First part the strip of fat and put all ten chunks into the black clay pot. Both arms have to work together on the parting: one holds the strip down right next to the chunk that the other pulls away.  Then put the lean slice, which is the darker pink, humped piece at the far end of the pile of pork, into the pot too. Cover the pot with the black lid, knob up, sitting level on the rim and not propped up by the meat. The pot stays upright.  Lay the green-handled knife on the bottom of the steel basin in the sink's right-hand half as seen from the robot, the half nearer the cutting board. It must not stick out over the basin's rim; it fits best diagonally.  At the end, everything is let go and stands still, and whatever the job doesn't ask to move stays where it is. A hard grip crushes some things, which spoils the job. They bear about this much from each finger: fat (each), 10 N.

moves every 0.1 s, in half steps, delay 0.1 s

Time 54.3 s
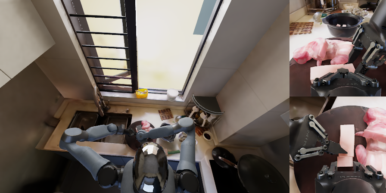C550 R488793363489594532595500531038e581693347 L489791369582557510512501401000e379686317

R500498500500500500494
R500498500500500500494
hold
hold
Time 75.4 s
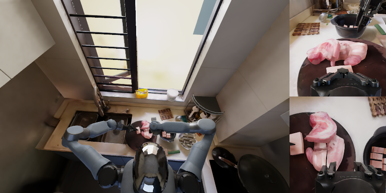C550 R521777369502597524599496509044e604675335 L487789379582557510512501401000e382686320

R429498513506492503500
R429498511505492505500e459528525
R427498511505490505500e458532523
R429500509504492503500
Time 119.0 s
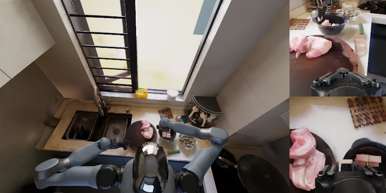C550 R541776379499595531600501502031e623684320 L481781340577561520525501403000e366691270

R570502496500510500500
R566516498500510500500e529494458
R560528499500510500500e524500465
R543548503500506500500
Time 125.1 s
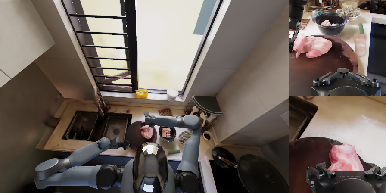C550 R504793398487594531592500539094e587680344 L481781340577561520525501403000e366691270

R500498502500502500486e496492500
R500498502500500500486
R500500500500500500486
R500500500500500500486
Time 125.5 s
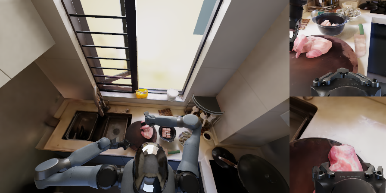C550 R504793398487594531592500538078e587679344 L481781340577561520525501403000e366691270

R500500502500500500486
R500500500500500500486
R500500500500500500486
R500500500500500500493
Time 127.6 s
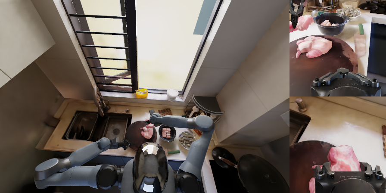C550 R516773394489592537595500530071e601668335 L481781340577561520525501403000e366691270

R563500470508512503490
R561498471508510503490
R565500470508510501490
R563500470508512501490
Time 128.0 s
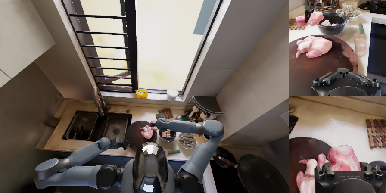C550 R530774389491590544598499522071e613668327 L481781340577561520525501403000e366691270

R563500470508512503490
R563498470508510503490
R565500470508512501490
R563498470508512501490
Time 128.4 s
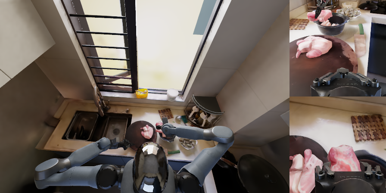C550 R543774383494587550599499513071e623670316 L481781340577561520525501403000e366691270

R561500471508512503490
R563498472508512503490
R555514473506510501490
R548528478506510501490
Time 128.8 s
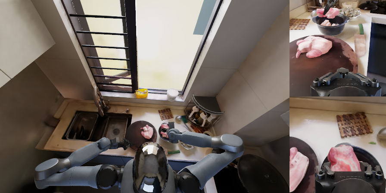C550 R556774378497583555600500505070e632673305 L481781340577561520525501403000e366691270

R526548485
R507560491
R500560500
R502558502e492532521
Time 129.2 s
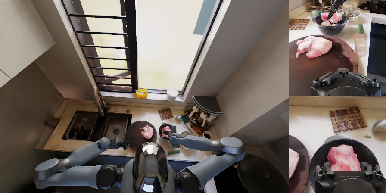C550 R561784376499582557600501501070e634677303 L481781340577561520525501403000e366691270

R502536502500500500518e497524510
R498514502500500500518
R497498506502498500513
R497496504
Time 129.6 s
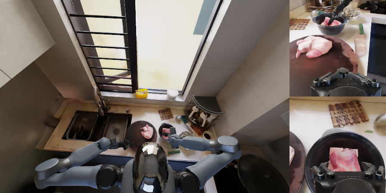C550 R561790375499583556600500501085e633680305 L481781340577561520525501403000e366691270

R499470488
R501442472
R497422476
R495416489
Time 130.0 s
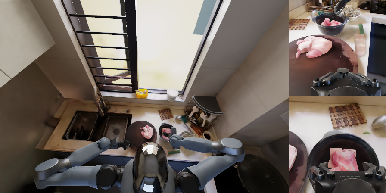C550 R562783372499583556600500502086e635678301 L481781340577561520525501403000e366691270

R496446500
R496478502
hold
hold
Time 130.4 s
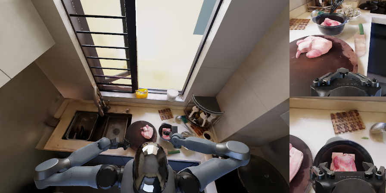C550 R561775372499582557600500502086e637676295 L481781340577561520525501403000e366691270

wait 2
R523500489494496499489 L500500500500500500490
R546502480490492499489
R564502478490490497492
R570502480490488497500
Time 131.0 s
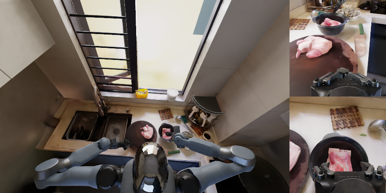C550 R566775368497585552600500507077e640677287 L481781340577561520525501403000e366691270

R570502480488490497500
R572502479488490497500
R570502482487488495500
R572502479487490495500
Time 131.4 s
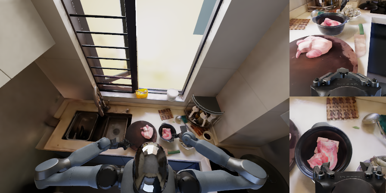C550 R580776363494590543598498517076e644680269 L481781340577561520525501403000e366691270

R570502480490490497500
R578500477487488495500e480382488
R594496475485486494500e473370491
R610494473485488492500e469382490
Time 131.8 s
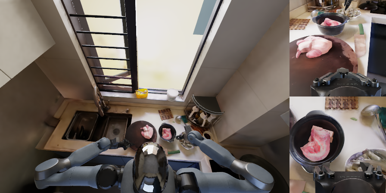C550 R589777358491593534596500527076e643672264 L481781340577561520525501403000e366691270

R602496480489492491500
R578502479487490495500
R576502477487488495500e467424524 L524502495500500502540
R578500479487488493500e460416537 L547502492500502502540
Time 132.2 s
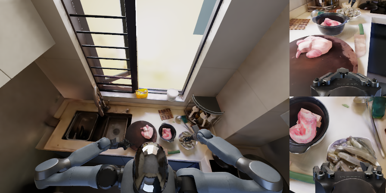C550 R606777353491596525593500536076e638656264 L481782340576561521526501403004e366691272

R580502474487488491500 L566500480498506502539
R575506473487488495500 L566504480498506504520
R576504475487488495500e465450546 L568504480498506504507
R578502477487490493500e459446559 L568504480498506504500
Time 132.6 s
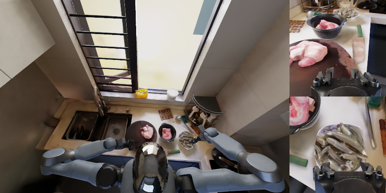C550 R620777348492599515589501545076e632644269 L493782338575563519524502403045e368688288

R580502474485488492500 L568502482498506504500
R577506473485488494500 L568502482498506504500
R576504477487488495500 L566502482498506504500
R576502477487488495500e481490545 L566502482498506504500
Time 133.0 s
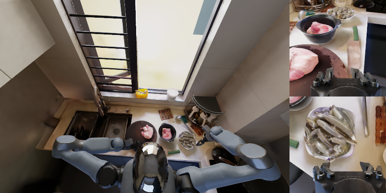C550 R634778342494600504585503553076e627638278 L507783335574566516521501402046e375687308

R576502475489490495500e485494540 L569502484500506504500
R578502475491492495500 L569502484500506504500
R575506473496496497500 L569502484498506504500
R574506475 L567502486
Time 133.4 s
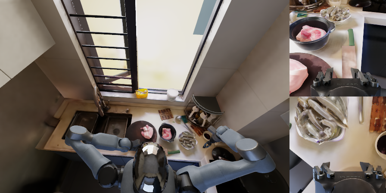C550 R648778338496600498581505558076e625638284 L520783332572568513517501401046e386689325

R571506473 L567504490500504502500
R572504475 L567506488500506504500
R574504475 L568508492500506504500
R573504473 L566512492500504504500
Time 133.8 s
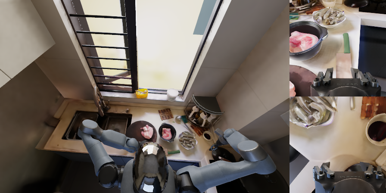C550 R661779333496600497581505558076e628642282 L534784329571570511514501401046e399693339

R573506473e522530485 L566516494
R573506473e522532485 L566518496e586510548
R572504475 L564522498e588504544
R574502477 L561524501
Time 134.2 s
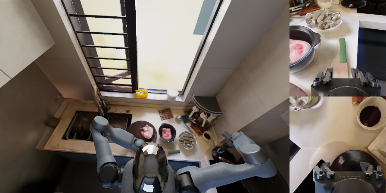C550 R674781328496600497581505558076e632647280 L547787327570571509513501401046e415697348

R546502484 L536518502
R541502485 L532514502
R539502485 L535516504e552494518
R544504483 L538516499e559490519
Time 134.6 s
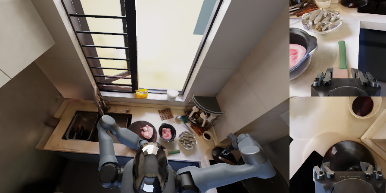C550 R684781324496600497581504558076e634651280 L556791327570571510513501401046e425700352

R529502490 L521514506
R526500495 L517512504
R522500495 L516512502
R521500493 L516510500
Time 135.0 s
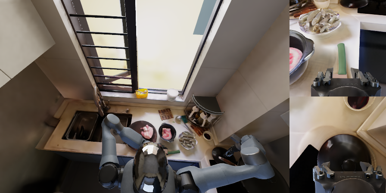C550 R690782322497600497581504558076e636654279 L561794327570571510512501401046e433699355

R517500494 L514506502e525492505
R513500494 L514504500e525490505
R511500495 L510506503
R512500497 L508506503
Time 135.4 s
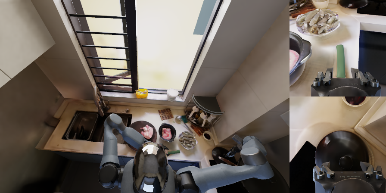C550 R693782321497600497581504558076e637656279 L563795327570571510512501401046e437699356

R512500497 L508506501
R512500497 L508506501
R508500497 L506504501
L504502502
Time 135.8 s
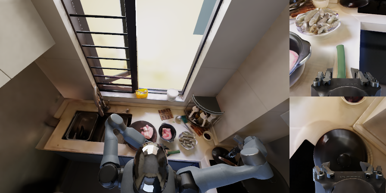C550 R694782320497600497581504558076e637657279 L565796327570571510512502401046e439700356

hold
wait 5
R500520496 L508516501
R499538492 L518534502
R499548490 L518542502
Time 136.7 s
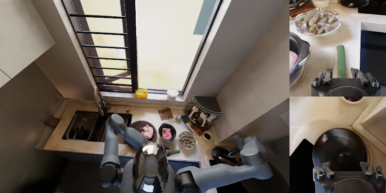C550 R695784320497600497581504558076e638658279 L566798327570571510513501401046e441701356

R500544496 L513542505
R502524500500500500460 L506526503498500502462
R502506500500500500460 L500512502498500502462
R502498502500500500460 L498502500500500502472
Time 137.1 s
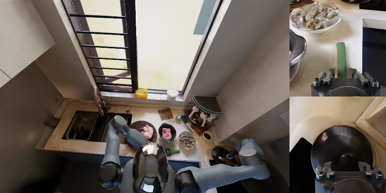C550 R695791319496600497581505558057e639663280 L569804327570571510513501401032e444706356

R500498502500500500473 L498500500502500500482
R500500502500500500480 L498500500500500500481
R500500502500500500480 L498500500500500500481
R500498502500500500480
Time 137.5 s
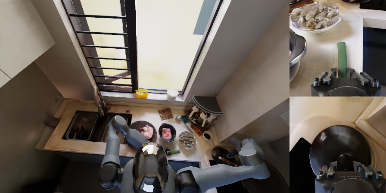C550 R695791319496600497581505558041e639663280 L569804328570571510513501401028e444706356

R500484500 L492490501500492500490
R500470500 L486480502500484500490
R502448504 L485456496500482498490
R503432508 L485436494500482498490e490476503
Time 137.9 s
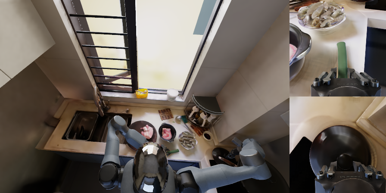C550 R694788318496600496581505558041e638661279 L566802329568572516521502402028e443705355

R503434506 L493414495500492498490e491452507
R501442506 L503398496
R500468504 L506422501
R502486504 L506456499
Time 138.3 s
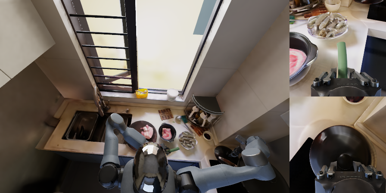C550 R694777319496600497581505558041e636654278 L565786328567572519526501404028e440698356

R500496502 L502480498
R500496502 L502480502
R502496504 L502482502
R502496504 L502484502
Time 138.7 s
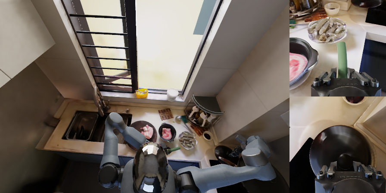C550 R694776318496600497581505558041e636653278 L565782328567572519526501403028e439695356

R502496504 L502484502
R500496504 L502484502
R500498502 L502484502
L502490502
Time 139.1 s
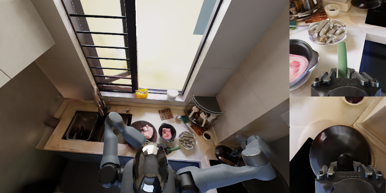C550 R695776319496600497581505558041e636653278 L565780328567572519526501403028e439694356

L502494504
L502496504
L502496504
L502496502
L502496502
L502496502
L502496502
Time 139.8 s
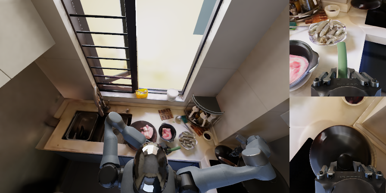C550 R695776319496600497581505558041e636653278 L565779328567571519526501403028e439694356

hold
hold
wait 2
R476494505 L474496501
R453488510 L450490504
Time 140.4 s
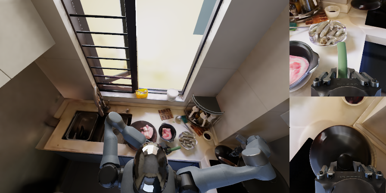C550 R694776319497600497581505558041e635652278 L564779328568571519526501403028e437693356

R433486512 L432492504
R429488509 L432492504
R427488509 L429496511498496502490
R427488511 L429496516498492502490
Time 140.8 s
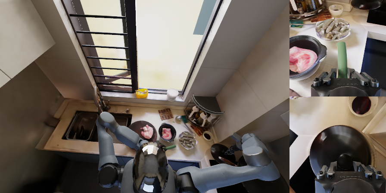C550 R684773321497600497581504558041e632645277 L553777330568571520526501404028e426689353

R427488513 L432500520500492500490
R427490513 L434504524500490500490e425498461
R427492515 L435506526498490500490e427500458
R427492517 L437506526498490500490
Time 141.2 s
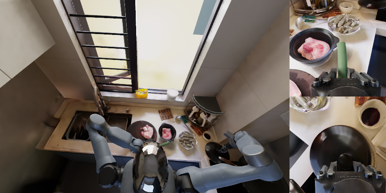C550 R669770325497600497582504558041e626637276 L538776337566571525534502406028e409686345

R428492521e488482487 L435506530498490500490
R428492521e490486487 L437506530498490500490
R428494523 L435506532500488502490
R428494525 L437506530500488502490
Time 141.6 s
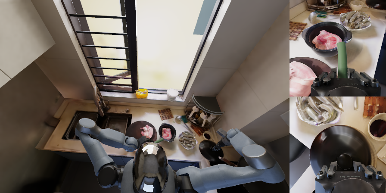C550 R655768329497600497582504558041e623633275 L525777344564571529541501409028e395685335

R431494526 L437506528498490500490
R431496526502498500490 L437506530498490500490
R431498526 L436506534500488500490
R428498525 L436506534500488500490e452506431
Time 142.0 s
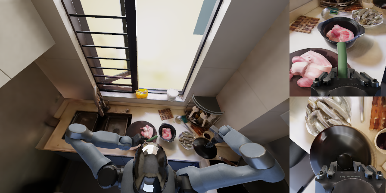C550 R642767334497600498582503558041e621630276 L513777350562571534547501412028e384683323

R431500528 L433508532498488500490
R433502528e476484533 L436506534498490500490
R433502528502500502490e469480540 L436506534500490500490
R435502528 L434506536500488502490
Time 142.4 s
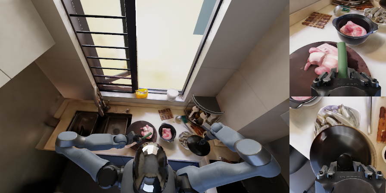C550 R629766340497600499582503557041e617628280 L500778357559571538554501416028e375684310

R435502528 L435506532498488502490
R433502528e465484542 L438504534500488500490
R435500530e454478550 L436506534500488500490
R437502528500496498490 L434508534500488500490
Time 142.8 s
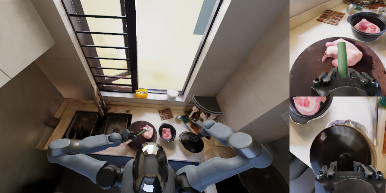C550 R616766347496600500582503557041e612625287 L487779364555571543560501420028e370685298

R435502528 L434506536500488500490
R433502526500498502490e453486544 L434508534498488500490
R435502528e441482547 L434506534498488500490
R439502529502498498490 L434506536500488500490
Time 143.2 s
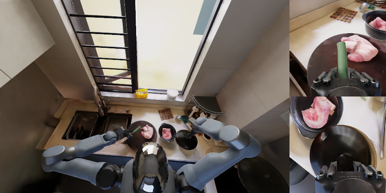C550 R603766353496600500581503558041e603622296 L474779371552571547567501425028e367687288

R437502528 L434506536500488500490
R435502526e446492539 L434504536500488500490
R435502528e437490542 L434504536500488500490
R437502532 L434502538500490500490
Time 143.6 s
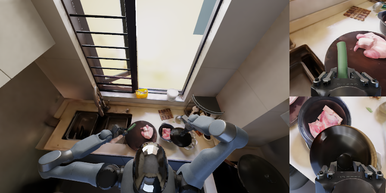C550 R592766358497600501582502558041e595620302 L463780376549571551572501430028e366689281

R438500534502500500490 L434504536500490500490
R439500531 L432502538500488500490
R437500532e459502527 L434504536500488500490
R437500532e461504527 L434502538500488500490
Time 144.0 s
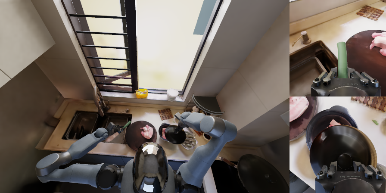C550 R577766365497600502582501558041e585620309 L448781384544571554577501436028e366690277

R438500534502498500490 L434504536500488500490
R438500534 L434502538500488500490
R449508526 L436508538500488500490
R462516523 L437514542502488500490
